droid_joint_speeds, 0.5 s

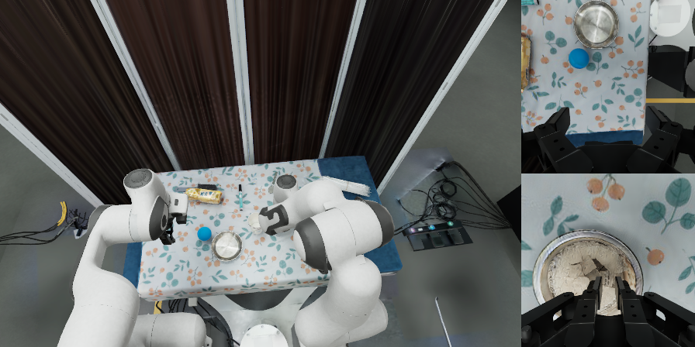R joints 7 11 5 -147 -3 158 44, 434 -152 56, -1 0 -100, -96 -28 1, 17. L joints -1 -41 0 -154 0 113 45, 328 247 311, 1 0 -100, -100 1 -1, 85. Camera -91 -40 1254, 55 -2 -84, -8 -100 -2

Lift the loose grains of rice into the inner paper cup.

[0.01, 0.04, -0.01, 0.01, -0.01, 0.04, 0.01, 0.80, 0.00, 0.00, 0.00, 0.00, 0.00, 0.00, 0.00, 0.00]
